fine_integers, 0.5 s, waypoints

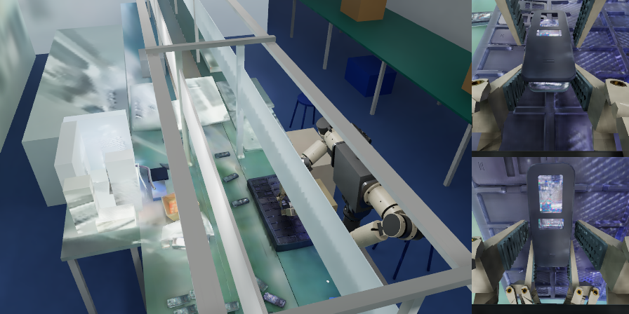R 348 -167 107, 2 6 -100, -100 0 -2, 54. L 347 -128 86, 1 -72 -69, -100 -2 1, 45. Camera 1052 1438 1777, -19 -77 -60, -97 24 0
34765,-16656,10660,-21770,21807,443,5373,34733,-12775,8646,17622,-17256,7493,4513

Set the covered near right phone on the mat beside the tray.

34831,-16502,11961,-21999,21836,348,5152,34733,-12775,8646,17616,-17252,7506,3302
